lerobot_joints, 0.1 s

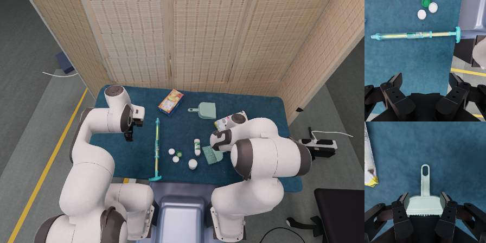R joints 3 -4 -5 -164 -1 160 25, 358 -266 69, 0 0 -100, -95 -31 0, 56. L joints 1 -41 1 -154 1 112 45, 325 261 304, -1 0 -100, -100 -2 1, 85. Camera -154 -3 1208, 52 1 -86, 2 -100 0
{"right_j1.pos": 2.8, "right_j2.pos": -3.8, "right_j3.pos": -5.5, "right_j4.pos": -163.6, "right_j5.pos": -1.2, "right_j6.pos": 159.8, "right_j7.pos": 25.3, "right_grip.pos": 66, "left_j1.pos": 1.0, "left_j2.pos": -41.4, "left_j3.pos": 0.9, "left_j4.pos": -153.6, "left_j5.pos": 0.6, "left_j6.pos": 111.7, "left_j7.pos": 45.0, "left_grip.pos": 100}

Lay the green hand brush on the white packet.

{"right_j1.pos": 2.8, "right_j2.pos": -3.6, "right_j3.pos": -5.6, "right_j4.pos": -163.6, "right_j5.pos": -1.1, "right_j6.pos": 159.9, "right_j7.pos": 25.1, "right_grip.pos": 66, "left_j1.pos": 1.0, "left_j2.pos": -41.4, "left_j3.pos": 0.9, "left_j4.pos": -153.6, "left_j5.pos": 0.6, "left_j6.pos": 111.7, "left_j7.pos": 45.0, "left_grip.pos": 100}
